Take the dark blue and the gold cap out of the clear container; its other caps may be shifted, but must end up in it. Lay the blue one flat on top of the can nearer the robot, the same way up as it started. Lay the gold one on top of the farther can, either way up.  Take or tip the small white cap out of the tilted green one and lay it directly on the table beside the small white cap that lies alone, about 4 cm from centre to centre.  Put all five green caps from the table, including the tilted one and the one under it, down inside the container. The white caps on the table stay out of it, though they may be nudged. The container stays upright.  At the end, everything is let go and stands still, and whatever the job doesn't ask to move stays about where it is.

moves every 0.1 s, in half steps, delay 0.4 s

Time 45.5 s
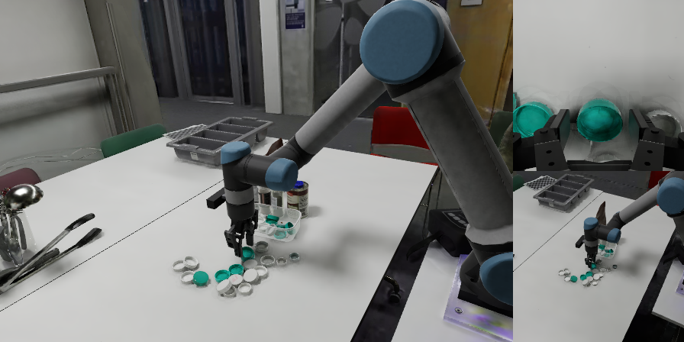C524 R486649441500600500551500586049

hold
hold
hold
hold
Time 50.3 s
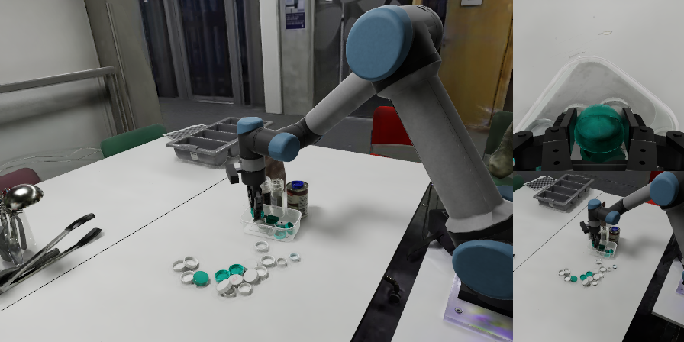C524 R494643479500600500476500597036

hold
hold
R502514498
R502526498
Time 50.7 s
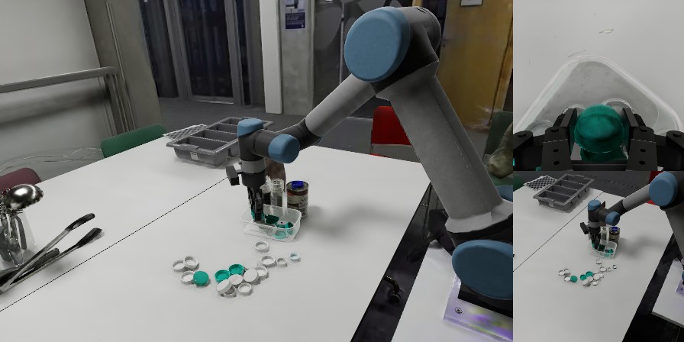C524 R494643479500600500476500597036

R502522498
R500512498
R500506498
R500506498
hold
R500500498500500500515
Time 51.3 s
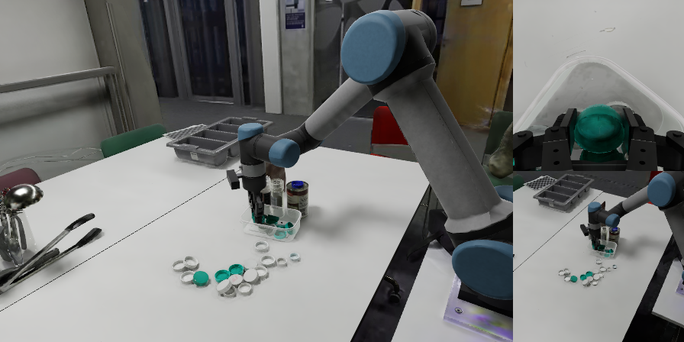C524 R494647479500600500476500597036

R500500498500500500515
R500472500500502500515
R500446500500502500508
R491420481500514500500
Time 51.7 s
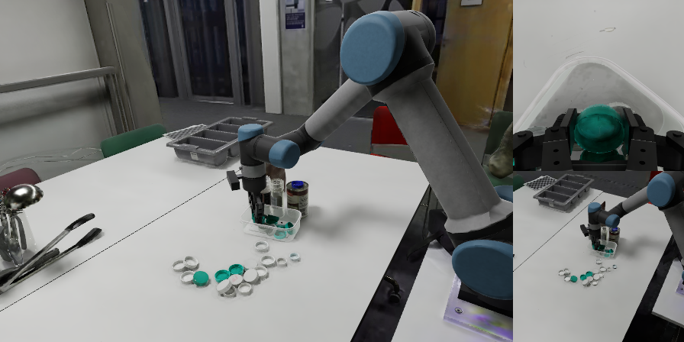C524 R494647479500600500476500597036

R481412464502524502500
R468410442502536502500
R463412432502538502500
R460414427502540502500
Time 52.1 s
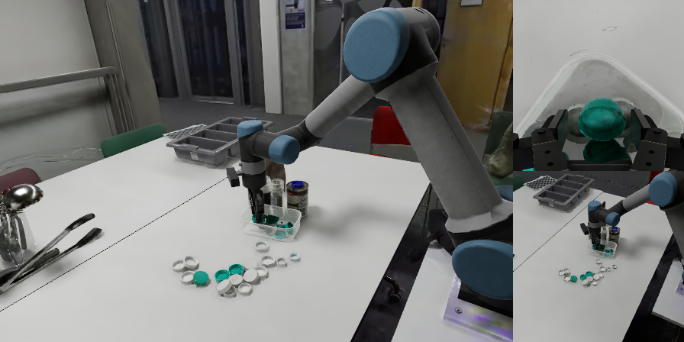C524 R495642478501600499478501598051

R462414426502538502500
R474438455503524504500
R485462480503510504500
R496480501
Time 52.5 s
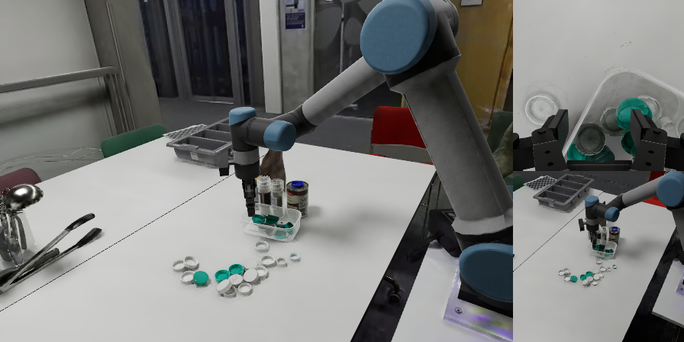C524 R489629465501600499501501600051

R496480501
R496480503
R496480503
R498486502
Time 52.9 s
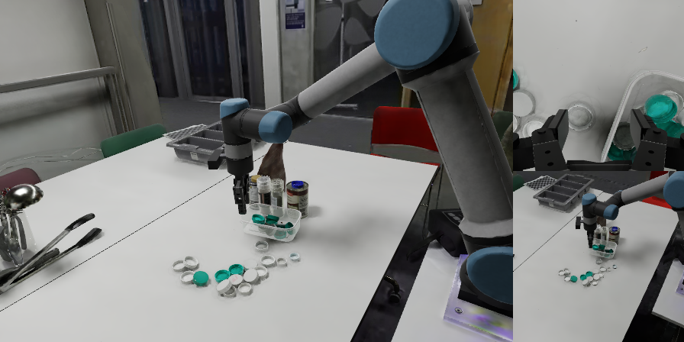C524 R486624459501600499512501599051

R498492500
hold
hold
hold
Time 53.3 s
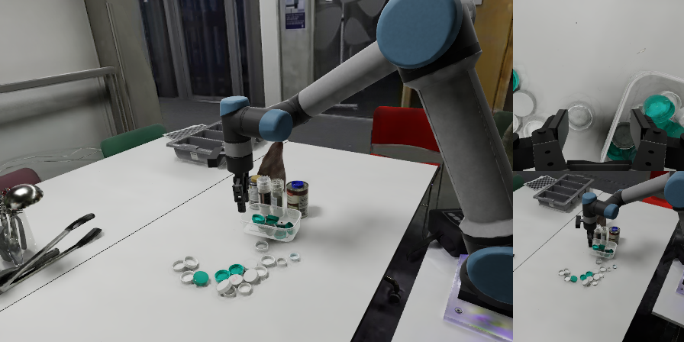C524 R486622460500600500512500599051

R495504491
R477516465500506500500
R458534427500514500500
R441554393500522498500
R438568369500526498500
R441574361498526498500
R452572365498524498500
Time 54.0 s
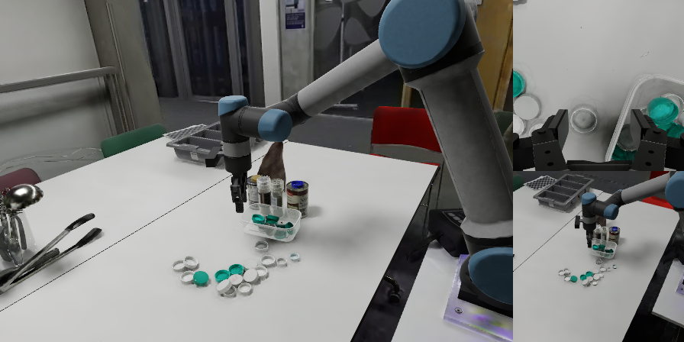C524 R482622454499600500515500599051

R465564388497520496500
R482550422499514496500
R493534465500506498500
R501524490
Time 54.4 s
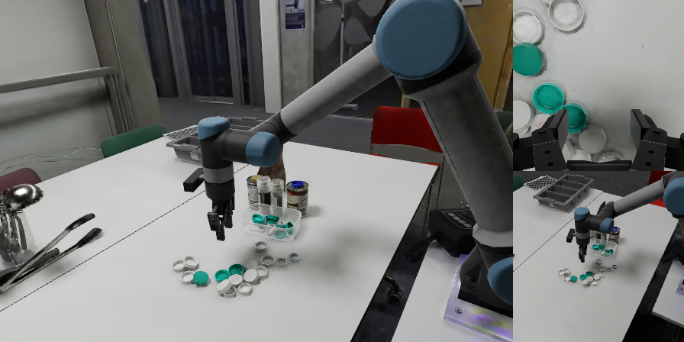C524 R471632431499600500530500595051

R504520497
R506520497
R506520497
R504516499
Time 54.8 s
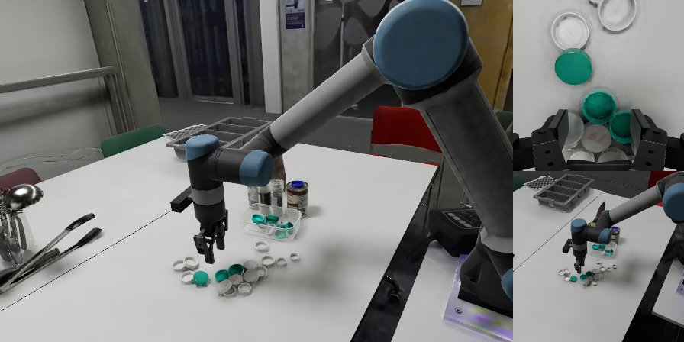C524 R468635422498600500536500593051

R502508500
R502504500
hold
hold
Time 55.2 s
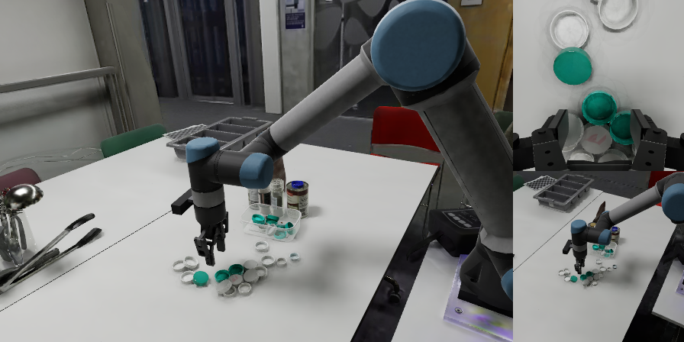C524 R469637421499600500536500593051

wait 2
R500512500
R500524500
R500534500
R500532500
R500532500
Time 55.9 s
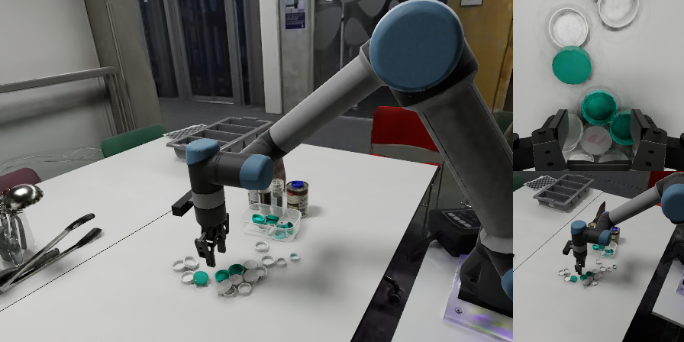C524 R469638421500600500536500593051

R500532500
R500534500
R500534500
R500532500
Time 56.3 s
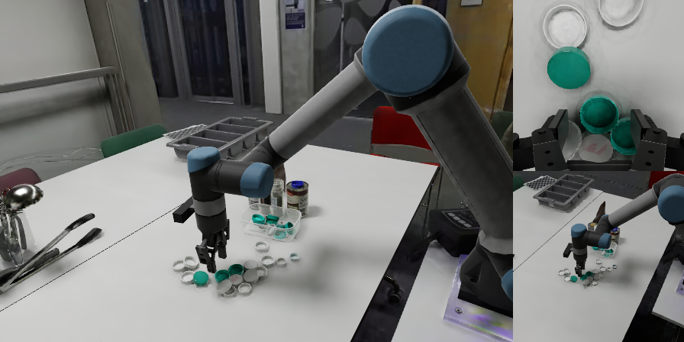C524 R469644421500600500536500593051

R500522500
R500514500
R502506500
R502504500
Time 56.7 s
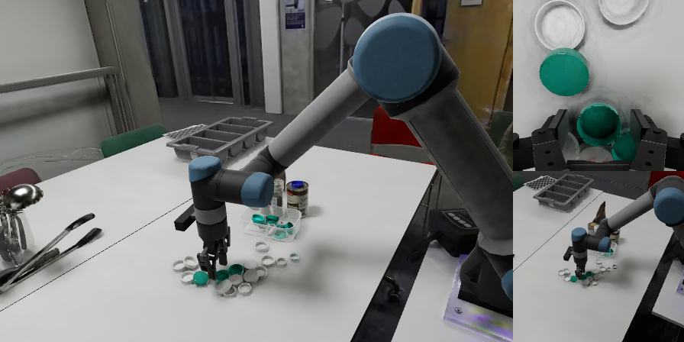C524 R469650421500600500536500593051

hold
hold
hold
hold
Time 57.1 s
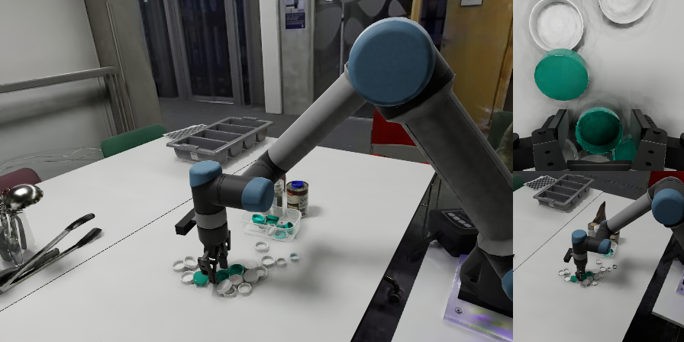C524 R469652421500600500536500593051

R500500500500500500460
R500498500500500500460
R503470508500500500460
R508438515500500500464
R517420540500486500464
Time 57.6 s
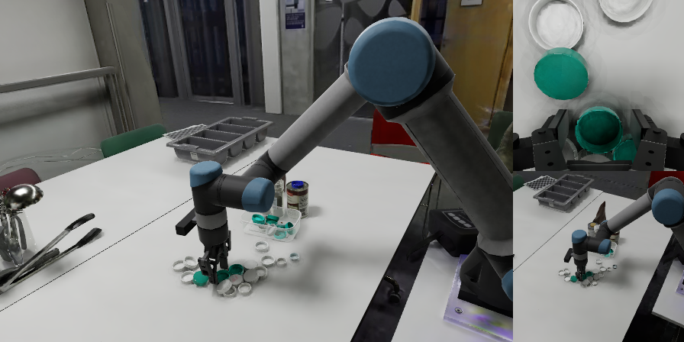C524 R469652421500600500536500593048

R522416558500470502464
R529414581500456502490
R534408590500454502490
R539402598500454502490
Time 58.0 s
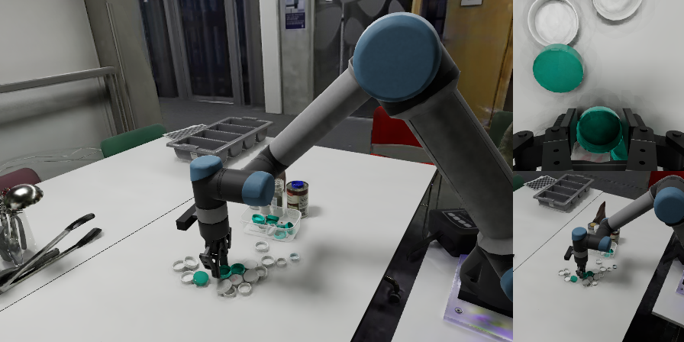C524 R471645423501600499534500594036

R539402598503456504490
R536404592503458504490
R534408588503460504490
R520434556500474502490
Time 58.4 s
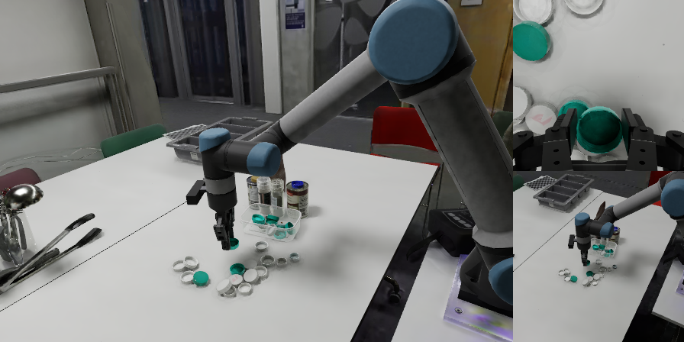C524 R477632439502600499507501600036

R506460527500490502490
R496480503
R496484503
R498486500
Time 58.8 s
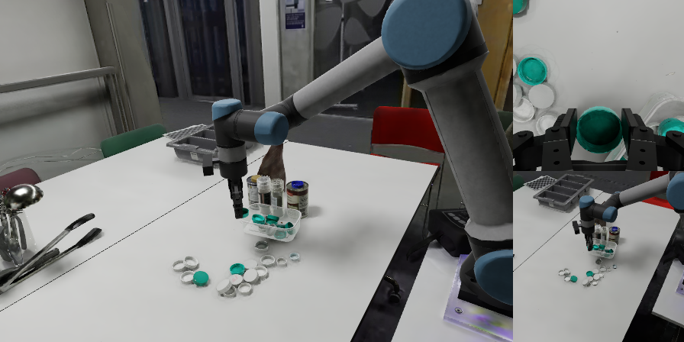C524 R484620454501600499482501598036

R498486500
R498488500
R498492500
R498494500
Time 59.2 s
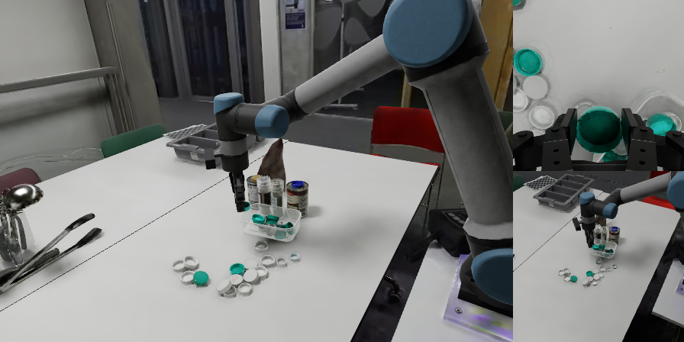C524 R484618454501600499483501599036

R500496500
hold
hold
hold
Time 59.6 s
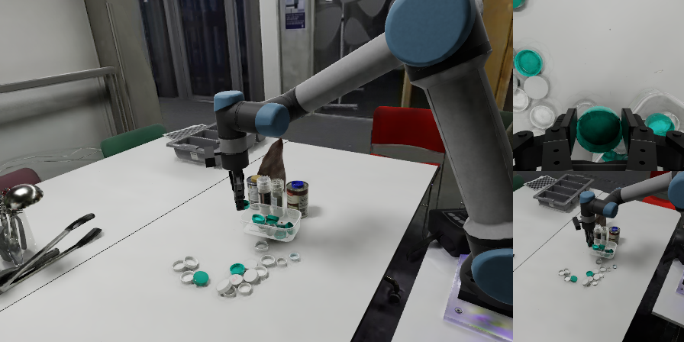C524 R484618454501600499483501599036

hold
R501502504500496500490
R504508514500490500490
R508516527500482500490
R513526541500474500490
R517540552500466500490
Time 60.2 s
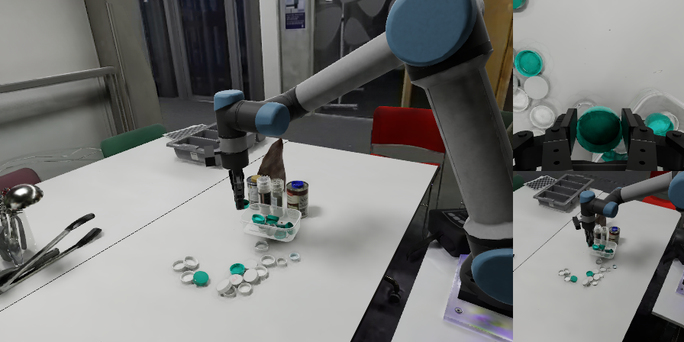C524 R484617454500600499483501598036

R522550560500460498490
R527556565500454498490
R531558566498452498490
R535560568498452498490
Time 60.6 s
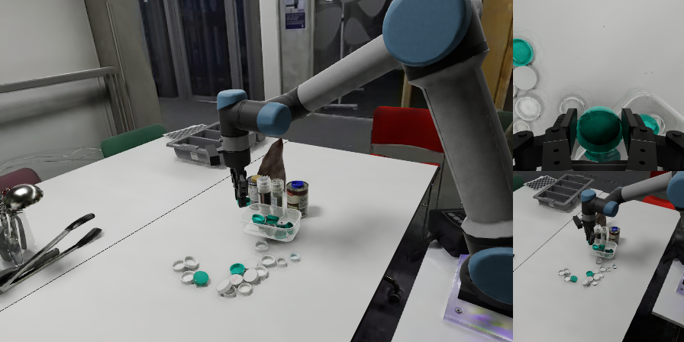C524 R485619461499600500468499595036

R535560566497454496490
R536560560499456496490
R533554554499460496490
R530550544498466498490
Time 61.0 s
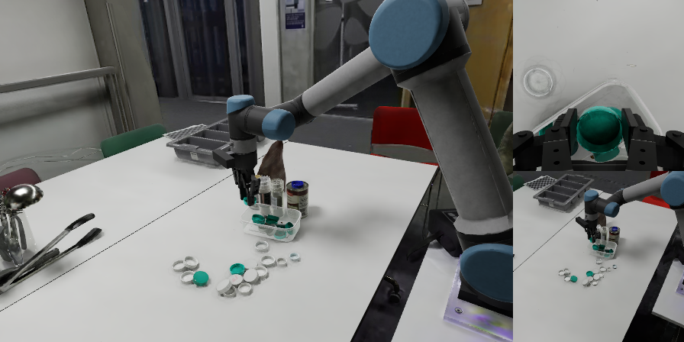C524 R490625473499600500442499582036

R525542533498474498490
R517534520498484498490
R509526507498494498490
R506522499
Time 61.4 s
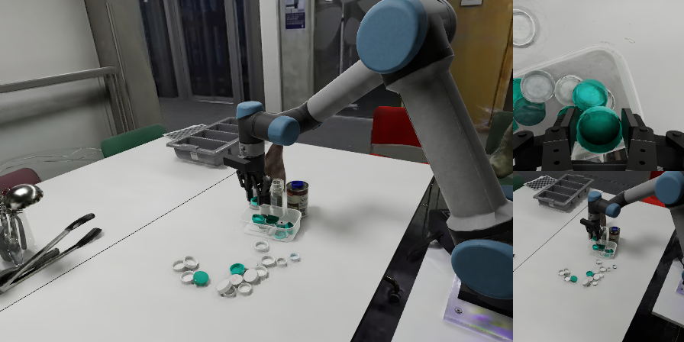C524 R495632483499600501424499564036

R504520497
R504520497
R504518499
R504518499
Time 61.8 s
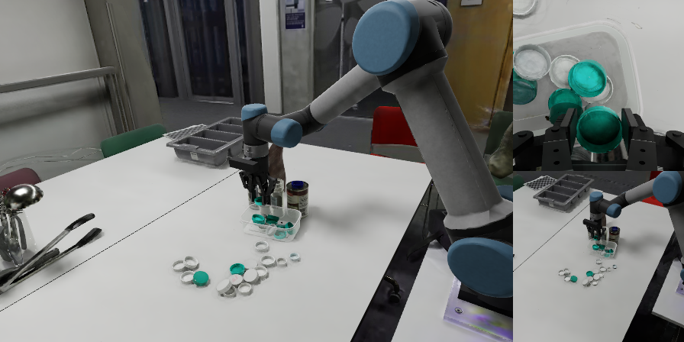C524 R497634486499600501420499559036

R502512500
R502508498
R500504500
hold
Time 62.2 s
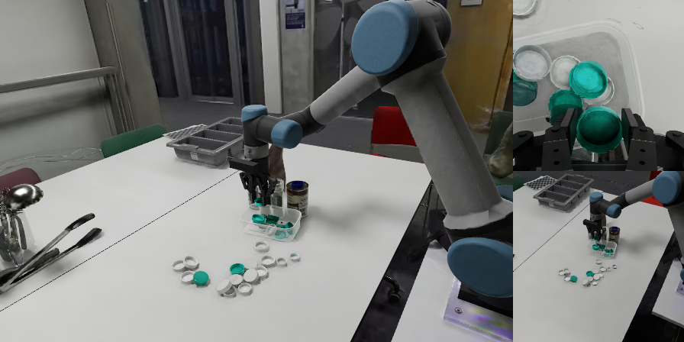C524 R497635486499600500420499559036

hold
hold
hold
R500512500
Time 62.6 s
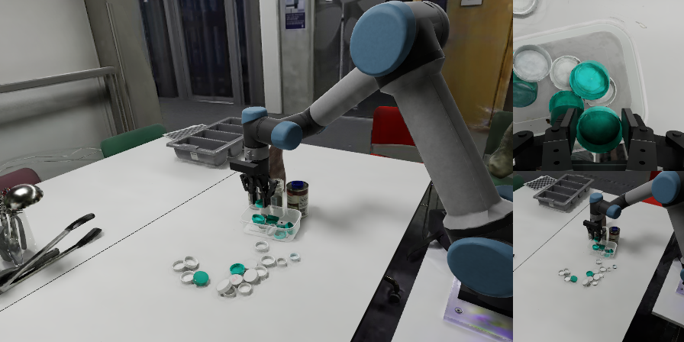C524 R497636486499600500420500559036

R500524500
R500522500
R500514500
R500508498
R500506498
hold
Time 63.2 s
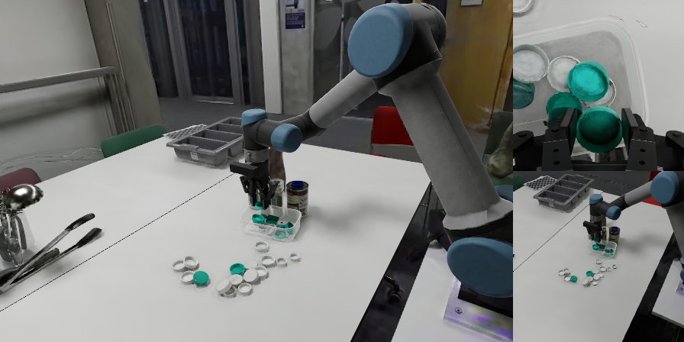C524 R497639486500600500420500559036

R500500500500500498516
R500500500500500498516
R495470491500500500516
R489442481500500500509
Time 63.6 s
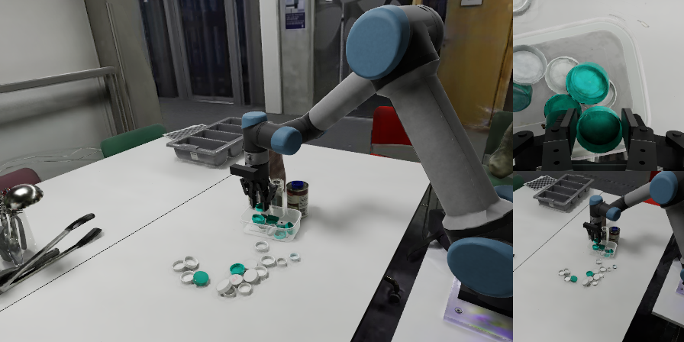C524 R497640486500600500420500559036

R476418459502516500500
R464416444502534500500
R452410424502546502500
R445404417502546502500
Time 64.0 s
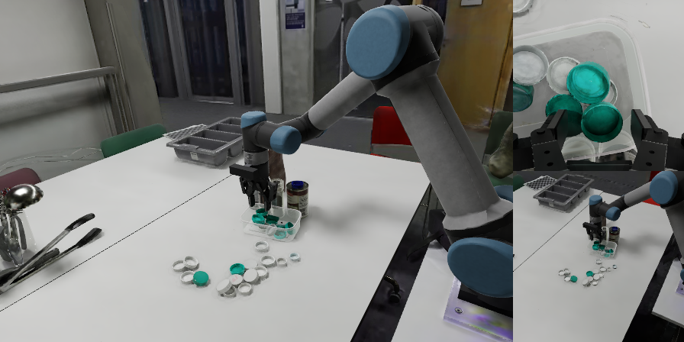C524 R496635483501600499420501560052

R444402413503544504500
R447404416503544504500
R467432448503528504500
R483458478502512502500
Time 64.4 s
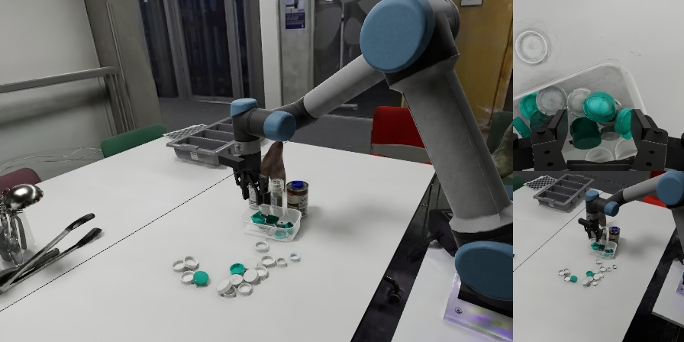C524 R490624472502600499435502576052

R496480501
R496480501
R498482500
R498484500
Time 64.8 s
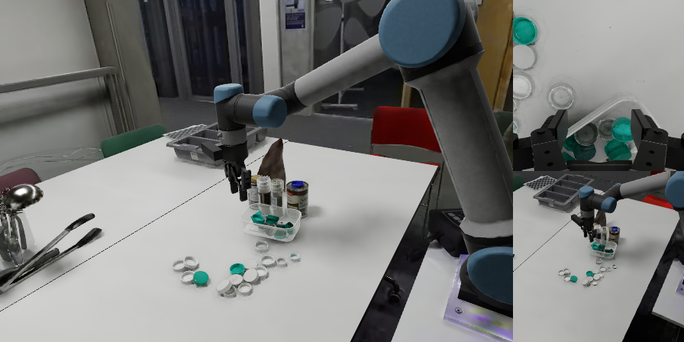C524 R483614461501600499451501587052

R498488500
R498492500
R500494500
hold
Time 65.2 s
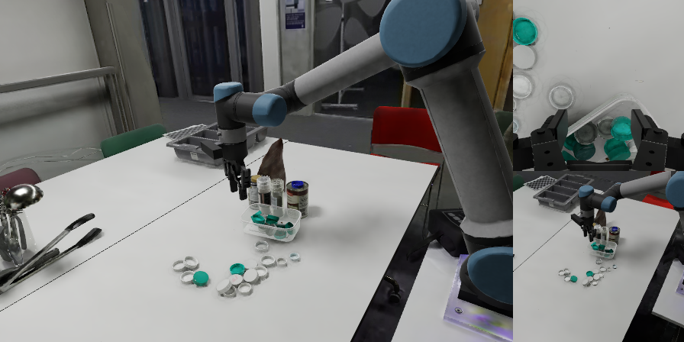C524 R483613461501600500451501587052

hold
hold
hold
R495504495
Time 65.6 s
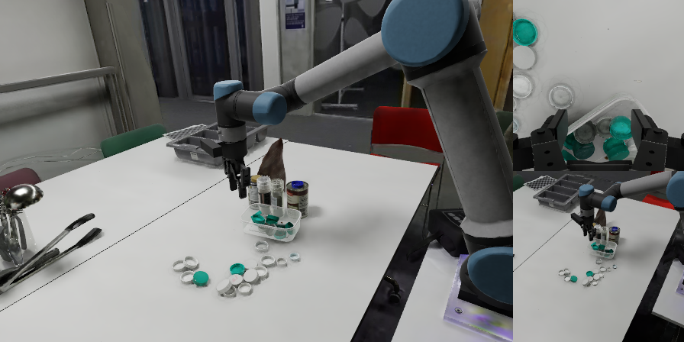C524 R483612461500600500451500587052

R481514478500508500500
R462530455500516500500
R444550431500526500500
R434568410498532498500
R428578395498536498500
R428584384498538498500
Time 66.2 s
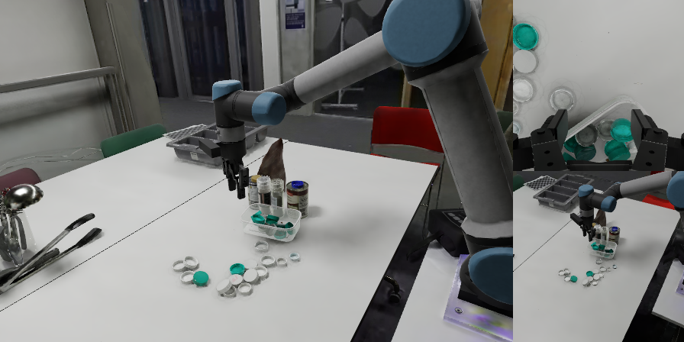C524 R480613458500600500455500589052

R434586380500538498500
R444582384500536498500
R454574397500530498500
R467562418498524498500
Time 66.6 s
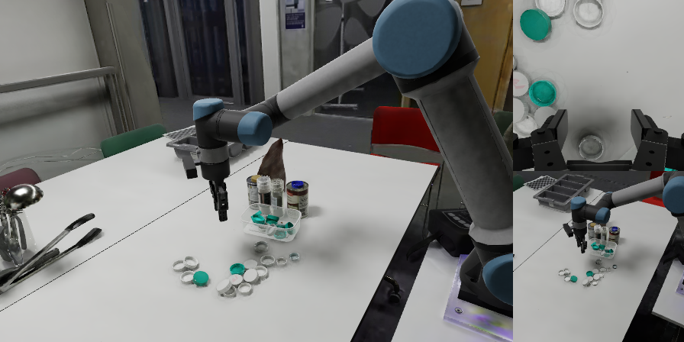C524 R468623440499600500475500597052

R481548446498516498500
R493532475498506498500
R499522494
R502520500
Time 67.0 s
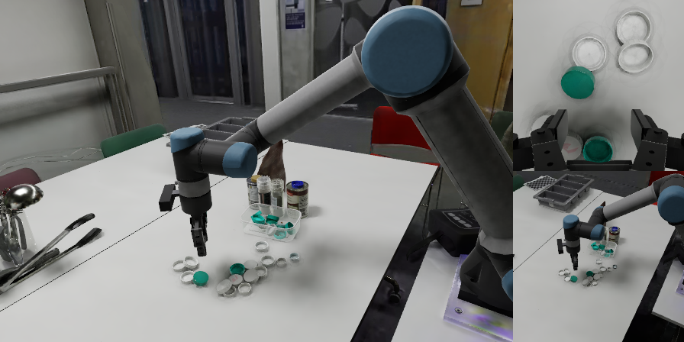C524 R459633421499600501495499600052

R504520499
R504520499
R502514500
R500508500
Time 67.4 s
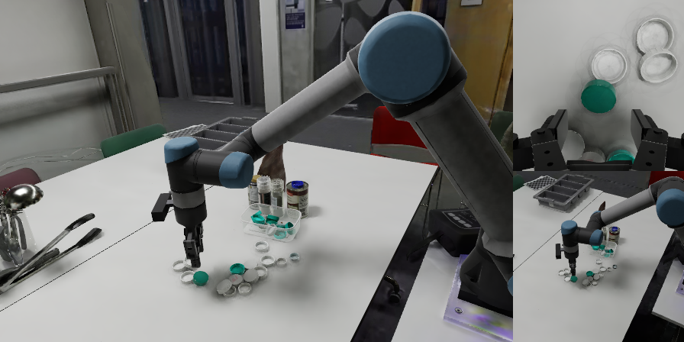C524 R457635418499600500497500600052

R500504500
hold
hold
R500514500
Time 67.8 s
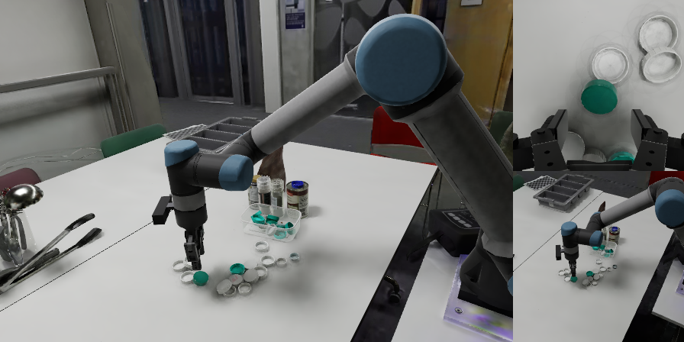C524 R458637418500600500497500600052

R498526500
R498534500
R498532498
R498532498
R500534498
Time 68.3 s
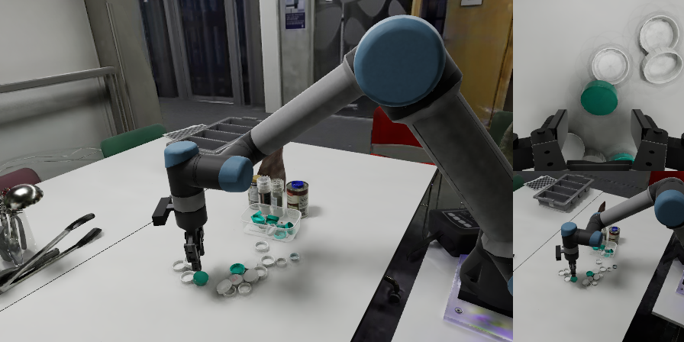C524 R457640418500600500497500600052

R500536498
R502536498
R502534498
R502524498
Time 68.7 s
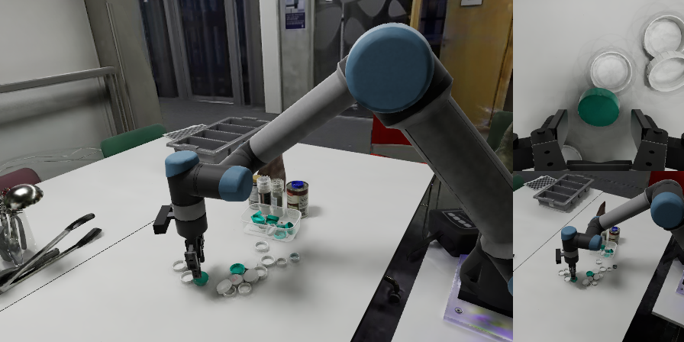C524 R457645418500600500497500600052

R502516498
R502508498
R500504498
hold
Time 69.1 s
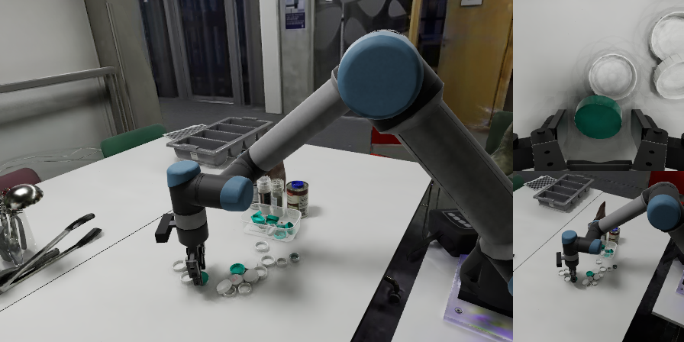C524 R457650418500600500497500600052

hold
hold
hold
R502500498500500500460
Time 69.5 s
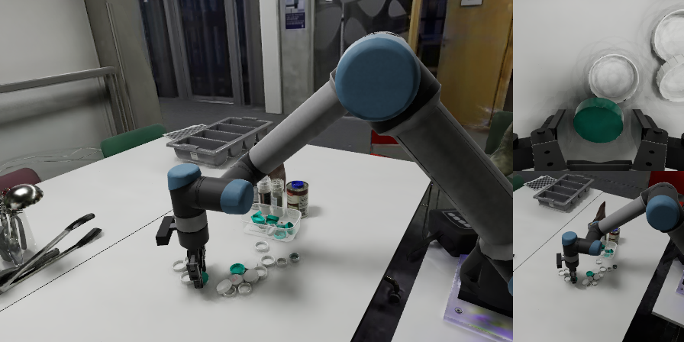C524 R457651418500600500497500600052

R502500500500500500460
R502478502500500500460
R505450505500500500463
R517432522500490500463
R527424539502480502463
R538424556502470502490
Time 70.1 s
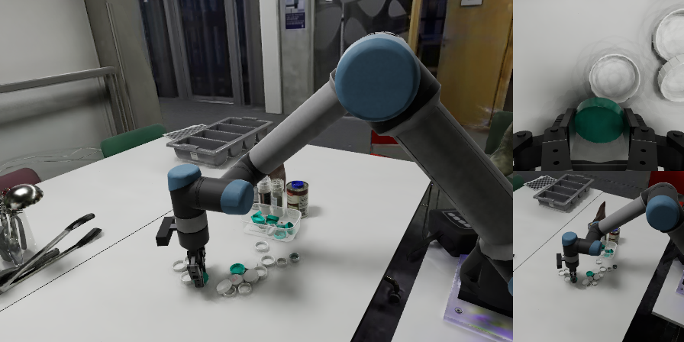C524 R457651418500600499497501600037

R543420563502466502490
R547420566500464502490
R547420564501466504490
R530444540501480504490
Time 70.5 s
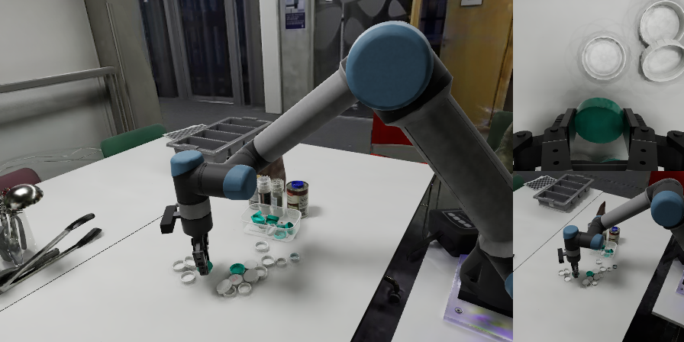C524 R462642423501600500487501599037

R513466519502492502490
R500482502
R498484502
R498484502
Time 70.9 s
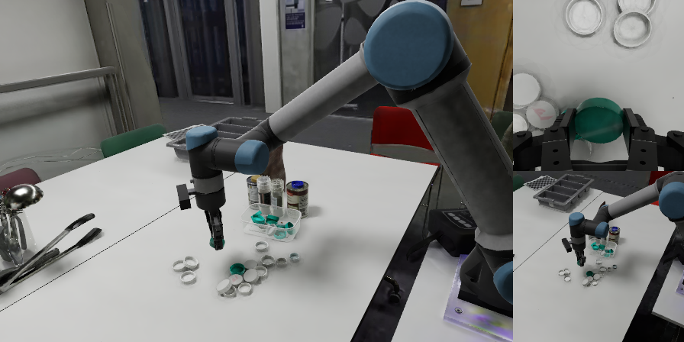C524 R470631434501600499467501595037

R498484502
R498488502
R498492502
R500494502
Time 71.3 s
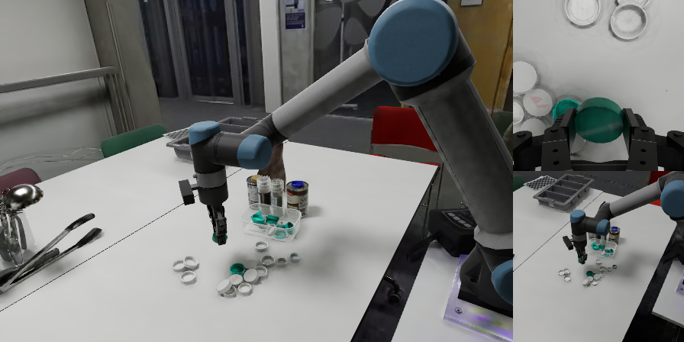C524 R470631434501600500467501595037

R500496502
hold
hold
hold
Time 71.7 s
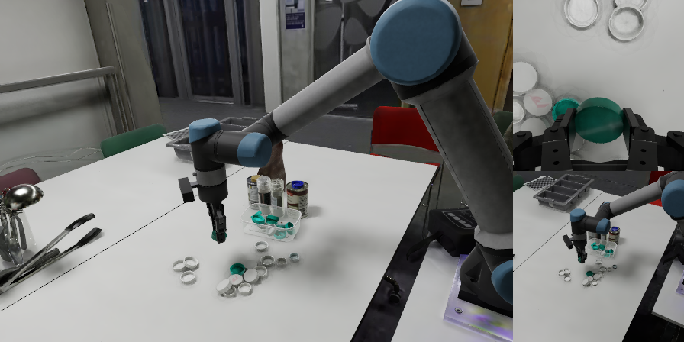C524 R470629434501600500467500595037

R506502513500498502490
R524510545500494502490
R552518586500488500490
R581526620500482500490
R599530636500478500490
R609532635500478500490
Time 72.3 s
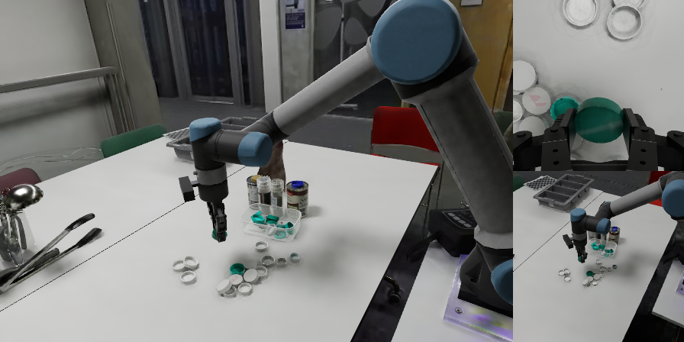C524 R473630439500600500465500594037

R607530619498480500490
R593526593498484500490
R564516558500488500490
R529508524
